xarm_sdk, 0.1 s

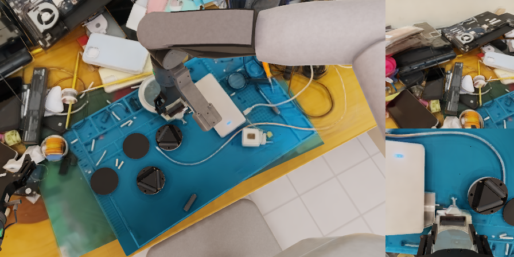R 468 -53 48, 0 0 -100, -19 98 0, 52. L 469 323 126, 79 -20 -58, -26 -97 -3, 70. Camera 158 52 810, 29 -15 -95, -45 -89 0
right.set_servo_cartesian([468.1, -53.3, 48.1, 179.9, -0.2, -169.3])
right.set_gripper_position(629)
left.set_servo_cartesian([468.8, 322.7, 125.7, -177.4, -54.5, -17.0])
left.set_gripper_position(850)

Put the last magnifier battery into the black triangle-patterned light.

right.set_servo_cartesian([468.1, -53.3, 45.1, 179.9, -0.2, -168.6])
right.set_gripper_position(638)
